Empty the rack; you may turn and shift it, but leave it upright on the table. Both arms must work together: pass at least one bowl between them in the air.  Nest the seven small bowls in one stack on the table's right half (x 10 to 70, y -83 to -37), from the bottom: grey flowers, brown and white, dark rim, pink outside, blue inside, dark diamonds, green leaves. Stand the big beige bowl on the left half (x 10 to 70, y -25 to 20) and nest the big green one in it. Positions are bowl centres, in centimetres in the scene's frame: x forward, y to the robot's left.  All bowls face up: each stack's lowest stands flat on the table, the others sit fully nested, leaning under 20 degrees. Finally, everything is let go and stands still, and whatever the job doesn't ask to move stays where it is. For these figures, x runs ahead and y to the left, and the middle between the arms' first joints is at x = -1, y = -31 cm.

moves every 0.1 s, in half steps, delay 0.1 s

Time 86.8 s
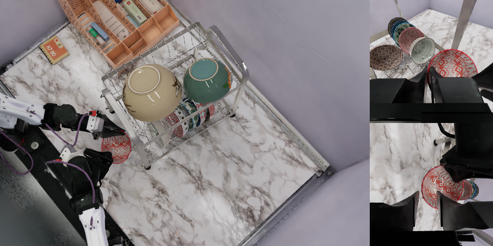C576 R429863306497569572553440559039 L446859328598512482482500402009

R500536507496494498500
R502540503496494498500
R504544502494494497500
R503544501494494497500
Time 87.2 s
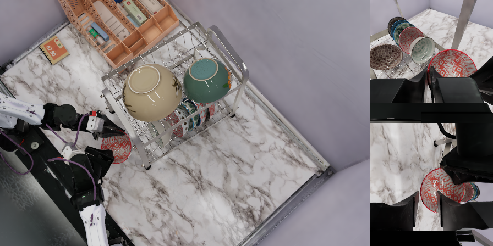C576 R430865308497569572553440560039 L446859328598513482482500402009

R503538501494494497500
R502532499496494498500
R498528497496496498500
R498526497496496498500
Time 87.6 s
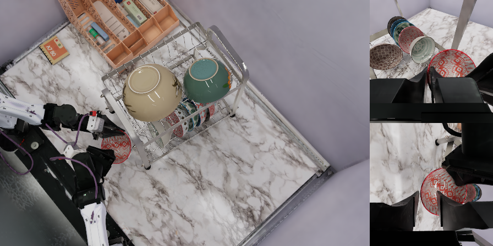C576 R430867309497570572553440561039 L446860328597513482482500402009

R497526495496496498500
R499526494496496498500
R499522494496496498500
R498514497
